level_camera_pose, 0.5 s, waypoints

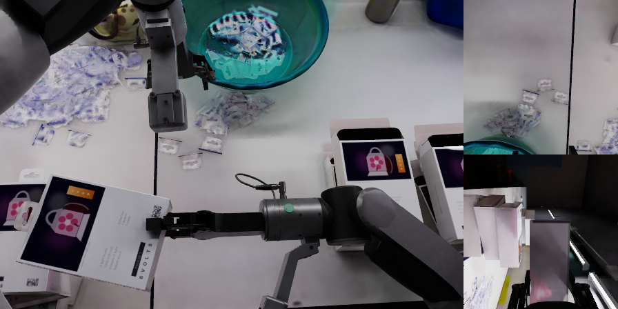R -91 543 120, -100 -6 -5, 6 -100 -2, 48. L -78 584 368, 5 100 3, -99 5 -9, 70. Camera 803, 1 92 39, 100 -1 0
R477636280400494495506400498048 L481646342505600503401505491070

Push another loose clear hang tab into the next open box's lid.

R452637281400493499507400498006 L480647344500600501401500485070
